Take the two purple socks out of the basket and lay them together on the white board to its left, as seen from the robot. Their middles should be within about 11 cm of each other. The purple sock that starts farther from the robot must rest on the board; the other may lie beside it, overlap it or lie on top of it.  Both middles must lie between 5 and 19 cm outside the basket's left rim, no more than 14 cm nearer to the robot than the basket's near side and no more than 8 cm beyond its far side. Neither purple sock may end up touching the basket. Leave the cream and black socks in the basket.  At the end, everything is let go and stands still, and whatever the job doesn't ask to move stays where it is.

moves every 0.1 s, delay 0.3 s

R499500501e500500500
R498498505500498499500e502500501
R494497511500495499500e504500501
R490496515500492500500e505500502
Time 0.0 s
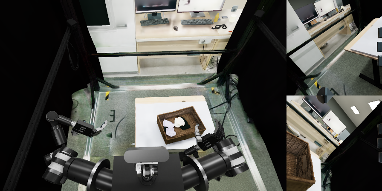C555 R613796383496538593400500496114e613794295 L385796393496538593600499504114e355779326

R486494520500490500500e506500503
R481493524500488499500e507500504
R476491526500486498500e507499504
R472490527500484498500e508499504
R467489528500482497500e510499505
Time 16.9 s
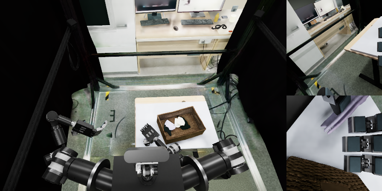C555 R504857379528596495500495400011e590792291 L385796393496538593600499504114e355779326

R503509511
R504509511
R503508510
R503508510
R503507511
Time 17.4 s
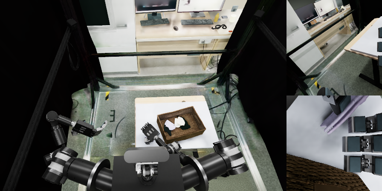C555 R506862384529596496500495400011e590792297 L385796393496538593600499504114e355779326

R504508512
R504508512
R503508511
R503508511
R503508511
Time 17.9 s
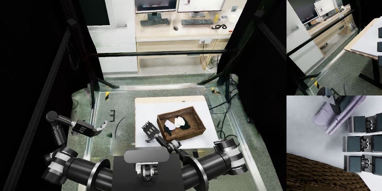C555 R507867390529596496500495400011e591793304 L385796393496538593600499504114e355779326

R502502507501500500520
R501497503501500500520
R500492500500500500522
R500488500500500500515
R500487499500500500509
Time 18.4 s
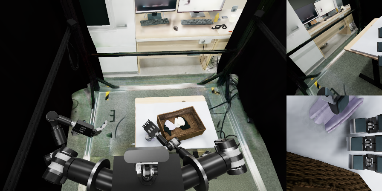C555 R508869394528596496500496400032e591793308 L385796393496538593600499504114e355779326

R500487500
R500486500
R501486500
R501486499
R500486499
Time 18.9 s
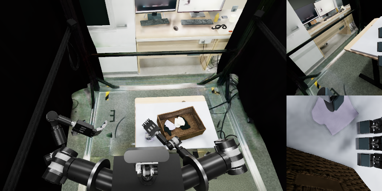C555 R508862394528596496500496400052e592793307 L385796393496538593600499504114e355779326

R500491500
R500491500
R500488500
R500486500
R501486500
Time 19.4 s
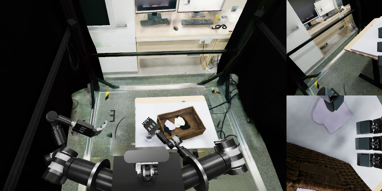C555 R508856394528596496500496400052e594793305 L385796393496538593600499504114e355779326

R500486500
R500486500
R500491499
R500491499500500500507
R500488500500500500507
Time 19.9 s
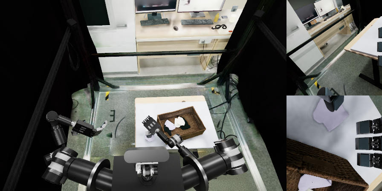C555 R508848394528596496500496400052e595793303 L385796393496538593600499504114e355779326

R500486500
R500486500
R500486500
R500486500
R500490500
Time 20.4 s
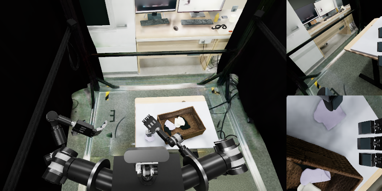C555 R509842394529596496500496400059e595793303 L385796393496538593600499504114e355779326

R500496500
hold
hold
hold
R505501502500501500500e500500498
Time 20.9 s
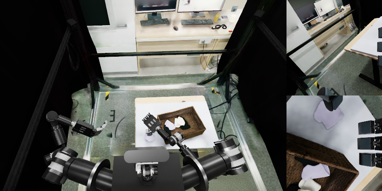C555 R509838394529596496500496400059e595793302 L385796393496538593600499504114e355779326

R520502509499504501500e505500496
R540503517498509503500e512501494
R558502524498512505500e518501492
R571501527498514504500e521500491
R575499526499515505500e522500491
R574497524501513503500e521499491
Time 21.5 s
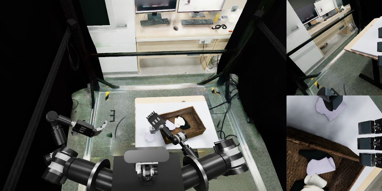C555 R524839401525596492489494401059e599793300 L385796393496538593600499504114e355779326

R561496518501511503500e517499493
R538496510500508503500e510499496
R515499503500503501500e504500498
R503500501
hold
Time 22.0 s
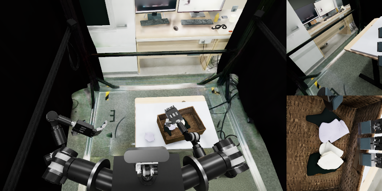C555 R555837413517598487469493405059e607793297 L385796393496538593600499504114e355779326

hold
hold
R503505498500495498500
R505510497500490496500
R509511499500490495500
R509510499500491495495
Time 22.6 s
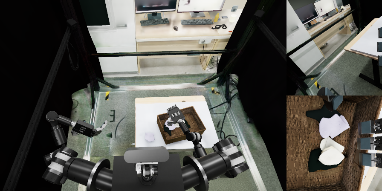C555 R556837413518598488471494405059e613793299 L385796393496538593600499504114e355779326

R508511499500490495495
R507511499500490496500
R509510500501490496500
R510511499501489495500
R509510500500491495500
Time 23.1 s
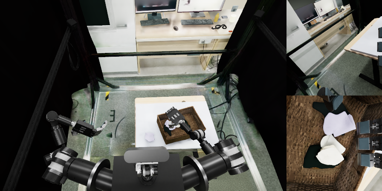C555 R560844412528596492489495401054e632789310 L385796393496538593600499504114e355779326

R506510502500496498500
R502511502
R501513501
R500514501
R500514500
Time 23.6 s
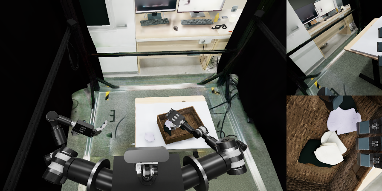C555 R562850411533594496500496400054e645782322 L385796393496538593600499504114e355779326

R500511500
R500511500
R500513501
R500514501
R500513501
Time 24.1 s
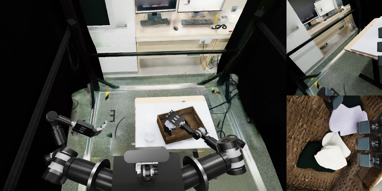C555 R563857411532595496500495400054e644782325 L385796393496538593600499504114e355779326

R500514500
R499511500
R499508500
R500507501
R500507500
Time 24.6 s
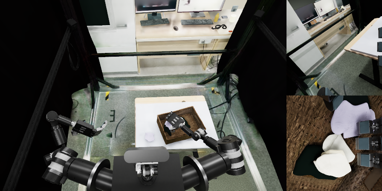C555 R563863411532594495500495400054e642782327 L385796393496538593600499504114e355779326

R500507500
R500504498500493499500
R501501495500486499500
R504500496501484499500e515482522
R505500498501484499500e508490511
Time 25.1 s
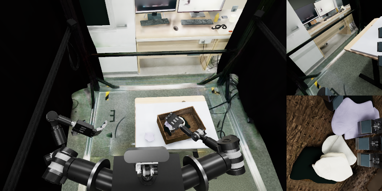C555 R561867411532595497504495400054e642781330 L385796393496538593600499504114e355779326

R505501498502484498500
R505501498503484498500
R503500497502484499500
R502500497501483499500
R501501497501484499500
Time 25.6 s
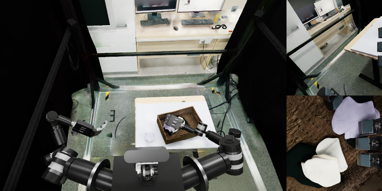C555 R562866408531595505529496404054e645776338 L385796393496538593600499504114e355779326

R502501498501484499500
R500500497500484499500
R500500497500484499500
R499495498500491500500
R499490500
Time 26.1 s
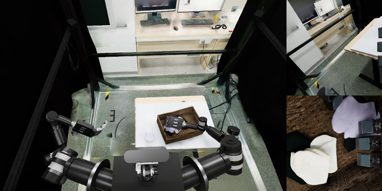C555 R564867407529595515555496417054e643774343 L385796393496538593600499504114e355779326

R500488500
R502488501e506502490
R501493501e502505491
R502500500
hold
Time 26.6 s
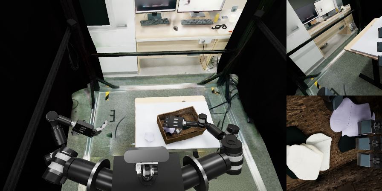C555 R563862406527595517564496423054e642774345 L385796393496538593600499504114e355779326

hold
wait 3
R499501501501508501500
R498502502501516502500
R498503501500518503500
R498503500500518503500e500514470
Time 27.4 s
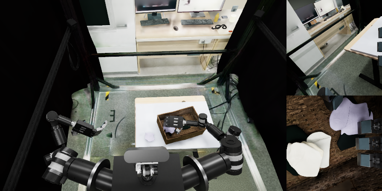C555 R563862406528594518561497421054e642775341 L385796393496538593600499504114e355779326

R497503500500519503505e497515469
R497504499501519503505
R496503499500519504500
R496504499500519504500
R496503499500518504505
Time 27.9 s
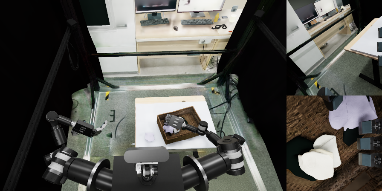C555 R562863408528595511534501406059e643781329 L385796393496538593600499504114e355779326

R495504498499518504505
R495503499500519504500
R494503499500519504500
R494504498499519505500
R494504499500519505500
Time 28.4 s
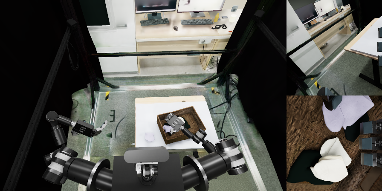C555 R561863409525597504500504400064e632789312 L385796393496538593600499504114e355779326

R495509498500511503500
R496513497499503502500
R499508500
R500504501
R500506500
